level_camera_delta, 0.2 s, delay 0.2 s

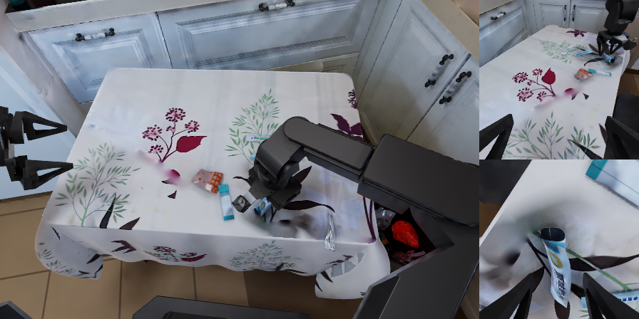R 52 643 294, 0 100 -1, -63 1 78, 54. L -376 482 338, 83 42 37, 40 0 -92, 99. Base. Camera 677, -3 85 53, 100 4 0

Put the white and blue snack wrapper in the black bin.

R499512498499500500501 L500500500500500500500 B500500500
